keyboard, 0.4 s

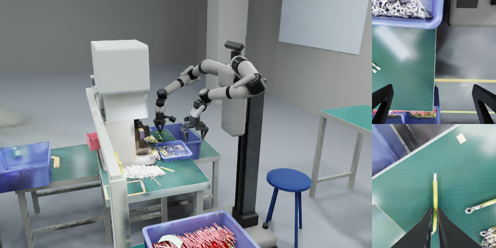R -176 808 2079, -1 100 1, -18 1 -98, 7. L 46 685 1630, 0 100 -1, 94 1 35, 89. Camera 824, 0 34 94, 100 0 0

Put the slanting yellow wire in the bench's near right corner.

R> d2 r21 s15 q4 z18 L> x1
